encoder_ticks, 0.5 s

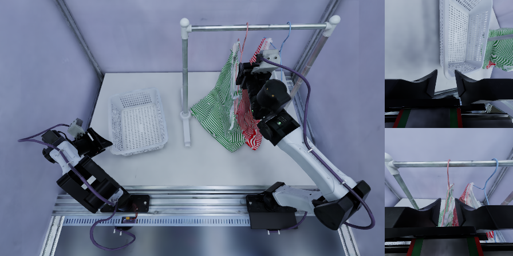R joints 33 66 68 7 28 -5, 357 -167 456, 98 8 17, 8 -100 -1, 39. L joints 51 73 45 -45 46 16, 225 402 126, 70 -29 -66, 21 -79 58, 48. Camera -175 3 951, 51 2 -86, 0 -100 -2
2425,2796,2825,2132,2372,1995,39,2626,2880,2562,1541,2574,2235,48

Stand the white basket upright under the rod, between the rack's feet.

2423,2795,2822,2152,2368,1983,39,2626,2880,2562,1541,2574,2235,48
